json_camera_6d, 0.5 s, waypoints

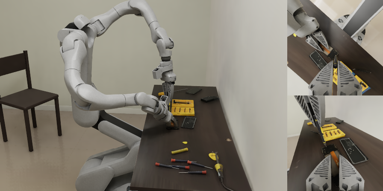R 166 154 1885, 40 34 85, 87 17 -47, 31. L 154 21 1934, 10 95 30, -59 -19 79, 15. Camera 811, 0 -94 -34
{"right": {"position": [0.166, 0.154, 1.885], "rotation": [0.304, -0.926, 0.224, 0.865, 0.170, -0.471], "gripper": 0.031}, "left": {"position": [0.154, 0.021, 1.934], "rotation": [-0.804, 0.253, -0.538, -0.587, -0.188, 0.788], "gripper": 0.015}}

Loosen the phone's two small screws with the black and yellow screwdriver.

{"right": {"position": [0.166, 0.154, 1.885], "rotation": [0.304, -0.926, 0.224, 0.865, 0.170, -0.471], "gripper": 0.032}, "left": {"position": [0.153, 0.023, 1.936], "rotation": [-0.706, 0.279, -0.651, -0.702, -0.151, 0.696], "gripper": 0.000}}
